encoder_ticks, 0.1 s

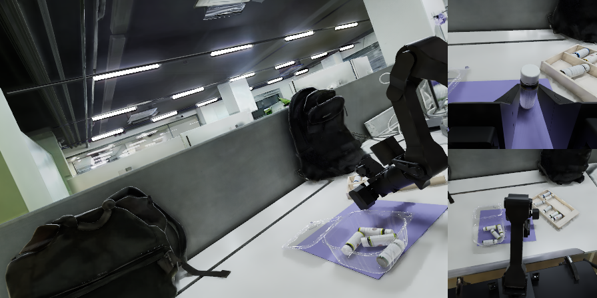R joints -17 128 39 66 -6 -4, 449 -115 53, 90 -16 -41, -17 -99 1, 20. Camera -24 583 398, 86 -51 -6, -49 -78 -38
1859,3508,2489,2794,1979,2006,20

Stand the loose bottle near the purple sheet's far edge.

1859,3513,2489,2798,1979,2006,38
